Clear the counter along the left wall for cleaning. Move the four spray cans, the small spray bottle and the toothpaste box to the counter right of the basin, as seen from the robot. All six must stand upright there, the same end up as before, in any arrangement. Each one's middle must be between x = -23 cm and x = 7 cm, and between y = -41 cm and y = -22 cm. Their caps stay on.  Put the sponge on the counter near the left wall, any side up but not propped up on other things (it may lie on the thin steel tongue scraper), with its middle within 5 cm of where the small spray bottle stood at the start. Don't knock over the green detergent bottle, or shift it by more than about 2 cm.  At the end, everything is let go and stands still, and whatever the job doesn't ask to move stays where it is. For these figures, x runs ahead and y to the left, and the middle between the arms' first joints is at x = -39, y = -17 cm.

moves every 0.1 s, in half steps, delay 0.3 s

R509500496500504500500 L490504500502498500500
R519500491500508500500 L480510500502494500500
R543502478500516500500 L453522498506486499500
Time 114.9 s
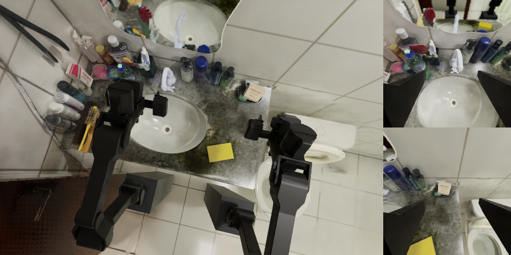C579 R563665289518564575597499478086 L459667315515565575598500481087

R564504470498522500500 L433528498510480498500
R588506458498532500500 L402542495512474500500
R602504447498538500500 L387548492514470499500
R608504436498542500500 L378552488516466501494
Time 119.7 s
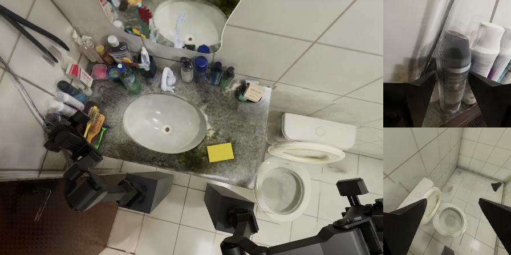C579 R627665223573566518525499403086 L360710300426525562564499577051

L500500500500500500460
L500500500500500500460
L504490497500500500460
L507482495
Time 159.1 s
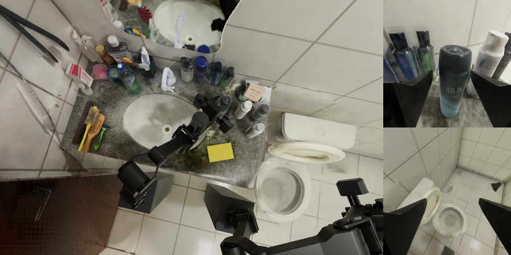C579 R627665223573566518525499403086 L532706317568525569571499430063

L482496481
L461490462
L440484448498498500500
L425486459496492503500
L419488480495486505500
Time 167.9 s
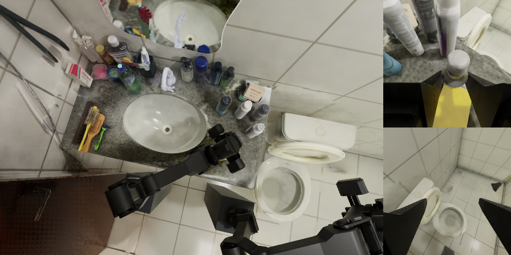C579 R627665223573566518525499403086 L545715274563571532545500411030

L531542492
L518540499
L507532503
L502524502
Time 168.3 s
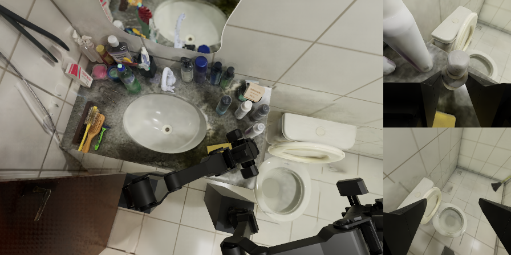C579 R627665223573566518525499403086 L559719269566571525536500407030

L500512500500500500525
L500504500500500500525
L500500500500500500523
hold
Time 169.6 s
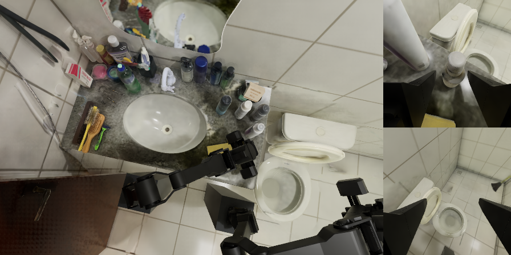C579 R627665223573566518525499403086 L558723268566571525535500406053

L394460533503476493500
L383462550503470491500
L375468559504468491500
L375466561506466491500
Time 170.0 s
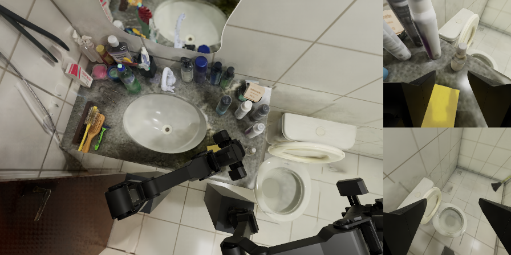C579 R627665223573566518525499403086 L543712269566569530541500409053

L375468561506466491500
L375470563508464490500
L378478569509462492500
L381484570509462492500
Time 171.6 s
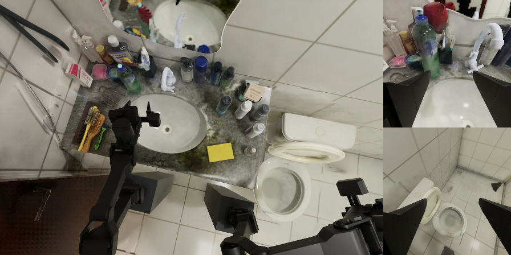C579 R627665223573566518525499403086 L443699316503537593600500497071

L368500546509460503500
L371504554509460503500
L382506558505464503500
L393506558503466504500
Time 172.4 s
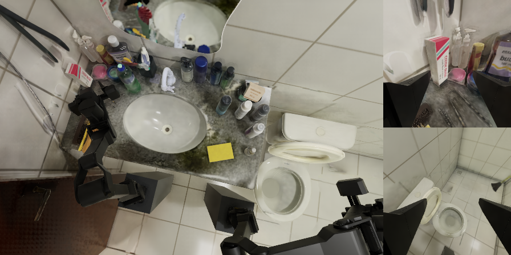C579 R627665223573566518525499403086 L392701335454526585588501547071

L487500508
L496500503
hold
hold
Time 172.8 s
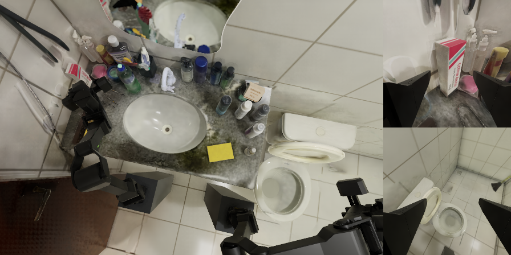C579 R627665223573566518525499403086 L384703340447526581584502555071

hold
L494502509500498500500
L489500518502496500500
L477504533502494500500
L467510543
L471510540
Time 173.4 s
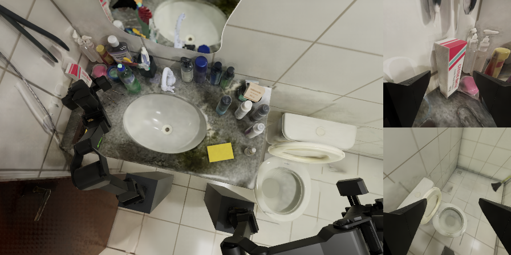C579 R627665223573566518525499403086 L383703341446525580583502555071

L477510531
L484508523
L487506519
L494502509500498500460
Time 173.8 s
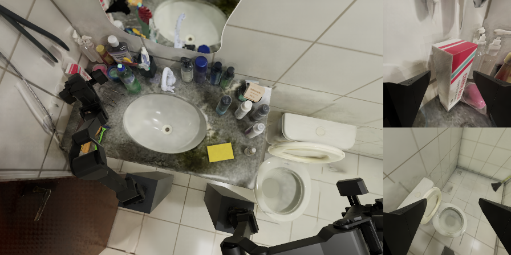C579 R627665223573566518525499403086 L378705348444525579582501558071

L496500503500498500460
L500502500500500500460
L500500500500500500460
L500500500500500500460
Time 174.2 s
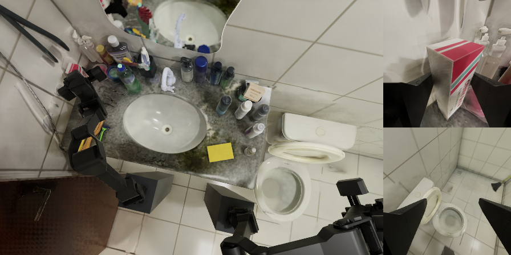C579 R627665223573566518525499403086 L376706351444525579582501558051

L500498500500500500460
hold
hold
L499490492
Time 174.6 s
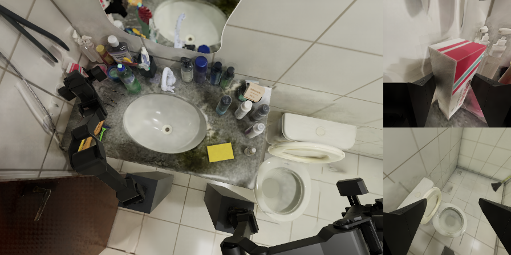C579 R627665223573566518525499403086 L376706351444525579582501558046

L499480484
L500470455
L501466429
L506472420
L509480423
L509486448
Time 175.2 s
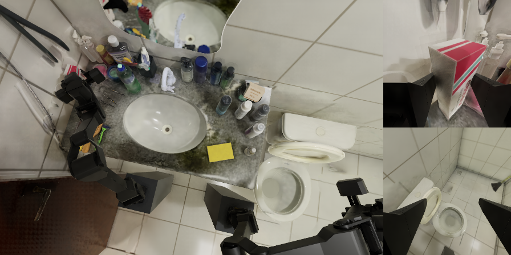C579 R627665223573566518525499403086 L376702347444526579581501558046

L506490466
L503494485
L501498496
hold
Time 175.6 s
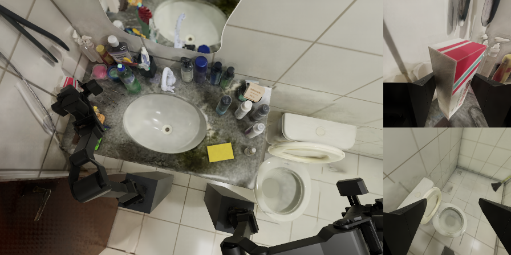C579 R627665223573566518525499403086 L377697332444525579581500558046

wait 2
L510492498500504500490
L522486496500508500490
L550472493500516500490
L573462489500524500490
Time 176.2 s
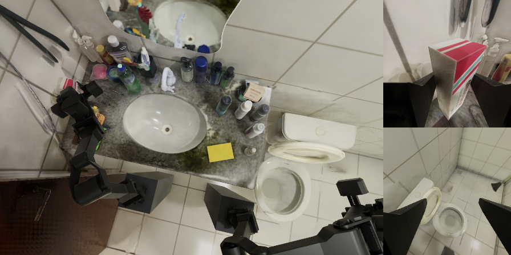C579 R627665223573566518525499403086 L378697331444525579581500558046

L602452482500532500490
L623452474500536500490
L636466465500540500490
L639478461500540500490
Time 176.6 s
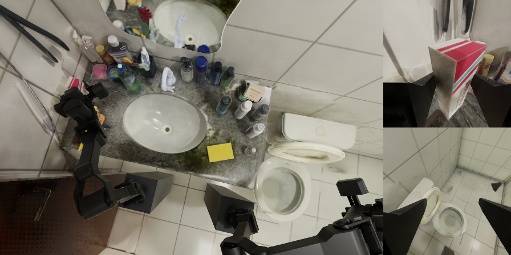C579 R627665223573566518525499403086 L389690330455525585588500547046

L639492457500540500490
L640500456500540500490
L639506461500542500490
L640504465500544500490
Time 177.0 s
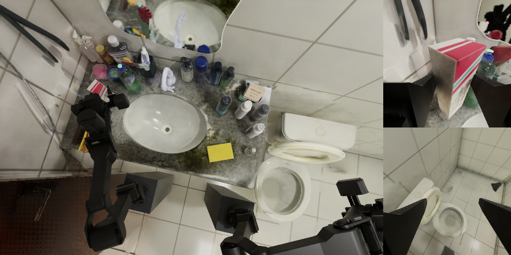C579 R627665223573566518525499403086 L416684323480525595598499521046

L639506471500546500490
L638510475500546500490
L635510470500548500490
L635510461500548500490
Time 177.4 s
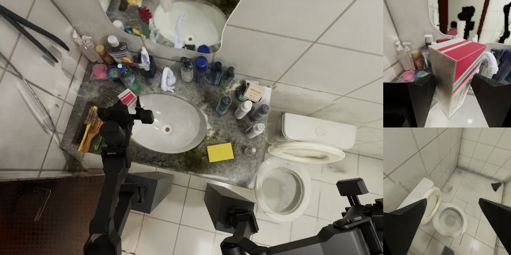C579 R627665223573566518525499403086 L441684316505525597600499495046

L631514450500548500490
L628512442500548500490
L620514432500548500490
L618514422500550500490
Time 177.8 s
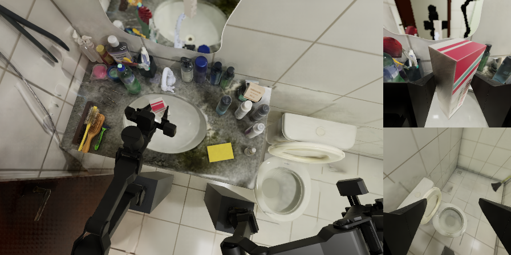C579 R627665223573566518525499403086 L473686308540525588591499458046

L610512411500550500490
L603510404500548500490
L604510402500546500490
L609510403502544500490
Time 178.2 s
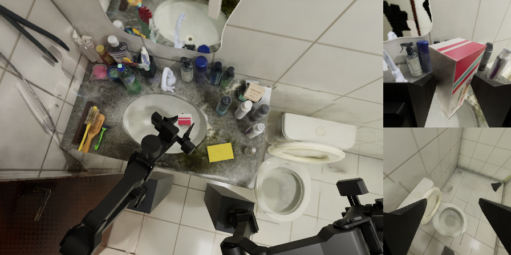C579 R627665223573566518525499403086 L494689296564525572575499434046

L612510409502542500490
L616510412502540500490
L617508418502538500490
L618508420502536500490
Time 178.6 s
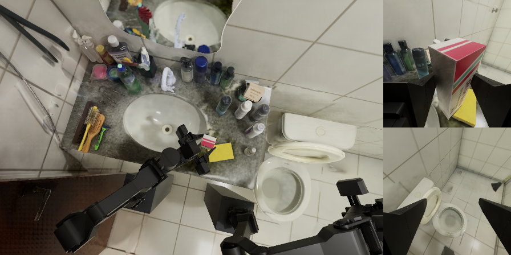C579 R627665223573566518525499403086 L519692273586526544545499411046

L602508433502532500490
L587506442502526500490
L564520460502518500490
L550532475502512500490
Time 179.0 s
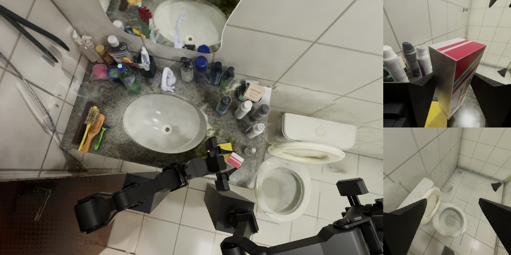C579 R627665223573566518525499403086 L539694258594525523524500403046

L529540491
L518538497
L506530499
L502524500
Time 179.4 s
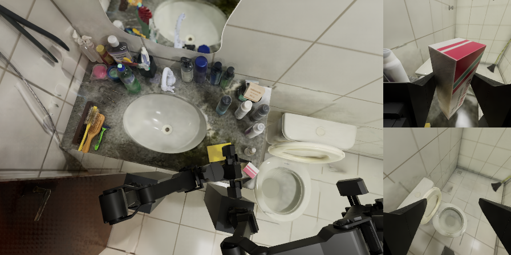C579 R627665223573566518525499403086 L553699249596526510510501401046

L500512500498500500531
L500504500500500500531
L500500500500500500530
L500500500500500500509
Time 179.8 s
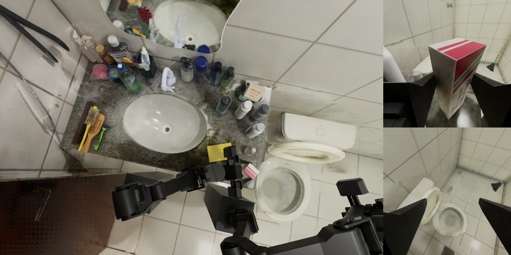C579 R627665223573566518525499403086 L555705248596526509509502400046

hold
hold
hold
L488498500
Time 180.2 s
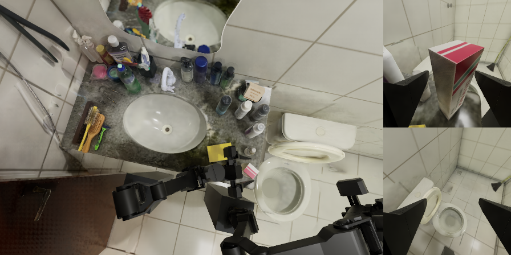C579 R627665223573566518525499403086 L555706249596525509509502400077

L475494498
L448490495498500500500
L428484495496500503500
L433490502497498509500
L446500506499496514500
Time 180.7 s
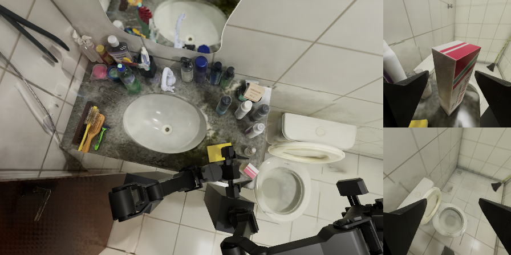C579 R627665223573566518525499403086 L551704248596525509509501400077

L460514515498494525500
L470524524498494535500
L472534536498492545500
L467540541497492553500
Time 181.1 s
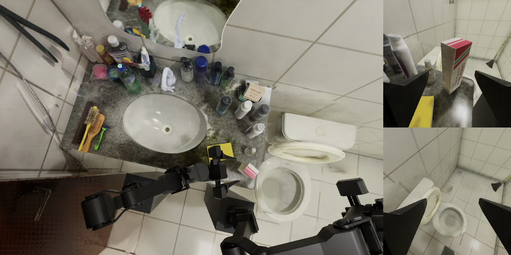C579 R627665223573566518525499403086 L539703249594532510511500401077

L461544544494492558500
L461544544493494560500
L463542541492496556506
L466538539491498550506
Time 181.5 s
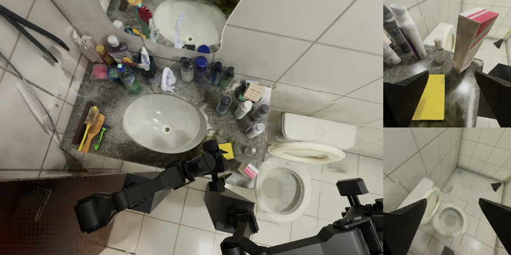C579 R627665223573566518525499403086 L533710256578561513515503401077

L471532530491500540506
L476526525492500532500
L484516515494500521500
L492510510496500513500
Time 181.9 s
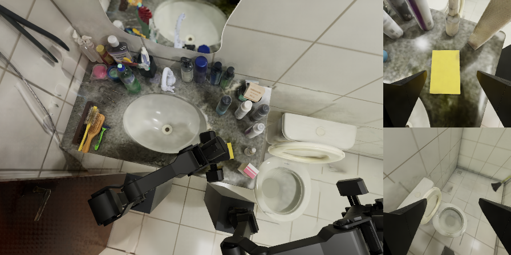C579 R627665223573566518525499403086 L525718264550586511516503401084

L495506505499500506500
hold
hold
hold
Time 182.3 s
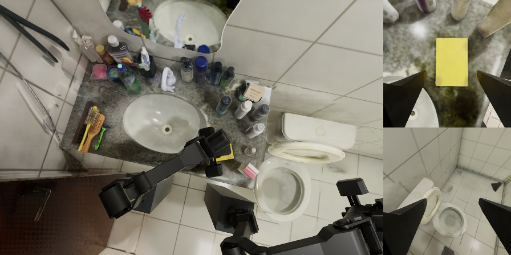C579 R627665223573566518525499403086 L522721267538592507516501401084

L506508499
L510518498
L516538499
L520550498
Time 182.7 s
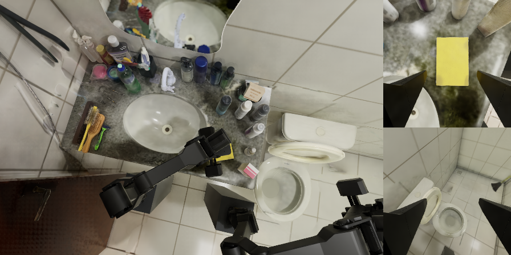C579 R627665223573566518525499403086 L522721267537592507516502401084

L518546501
L514536501
L511526502
L508520501
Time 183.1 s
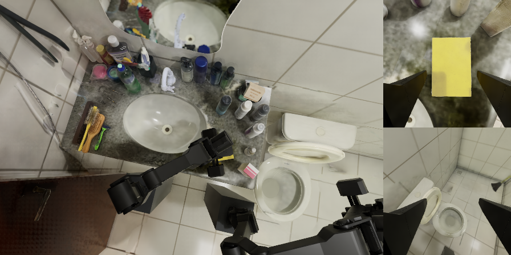C579 R627665223573566518525499403086 L526729266538592507515502401084

L502512500498498500472
L500506498498498500472
L500502502500498500485
L500500500
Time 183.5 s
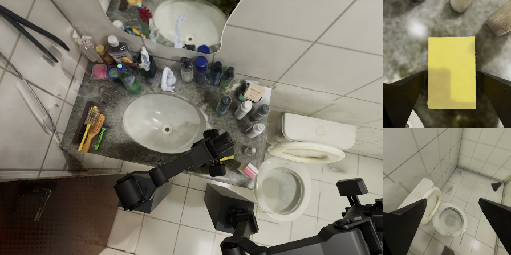C579 R627665223573566518525499403086 L527733266538592507515501401078

L500500500
L498500500
L500500500
hold
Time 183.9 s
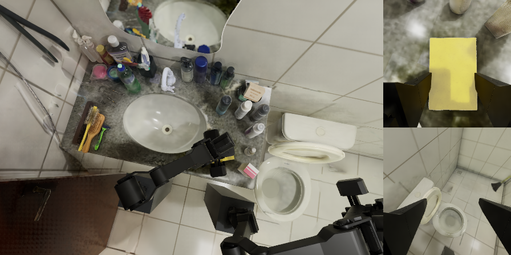C579 R627665223573566518525499403086 L528733266538592507515501401060

hold
L498490500
L498480498
L496460499
L494446499
